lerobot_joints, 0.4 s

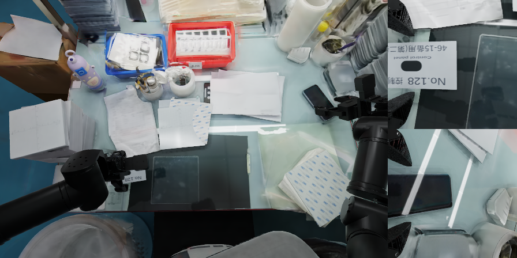R joints -29 -27 -14 -59 27 35 60, 555 -519 26, 55 16 -82, 33 -94 3, 92. L joints 131 111 95 -126 6 63 -43, 301 308 -6, 0 0 -100, -99 -11 0, 92. Camera 211 26 849, 29 1 -96, -4 -100 -2
{"right_j1.pos": -28.8, "right_j2.pos": -27.5, "right_j3.pos": -14.5, "right_j4.pos": -59.3, "right_j5.pos": 26.8, "right_j6.pos": 34.8, "right_j7.pos": 59.6, "right_grip.pos": 100, "left_j1.pos": 131.4, "left_j2.pos": 111.1, "left_j3.pos": 95.0, "left_j4.pos": -125.7, "left_j5.pos": 6.0, "left_j6.pos": 63.3, "left_j7.pos": -43.1, "left_grip.pos": 100}

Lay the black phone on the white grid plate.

{"right_j1.pos": -29.0, "right_j2.pos": -27.8, "right_j3.pos": -14.6, "right_j4.pos": -59.2, "right_j5.pos": 26.4, "right_j6.pos": 36.2, "right_j7.pos": 59.6, "right_grip.pos": 100, "left_j1.pos": 131.4, "left_j2.pos": 111.1, "left_j3.pos": 95.0, "left_j4.pos": -125.7, "left_j5.pos": 6.0, "left_j6.pos": 63.3, "left_j7.pos": -43.1, "left_grip.pos": 100}
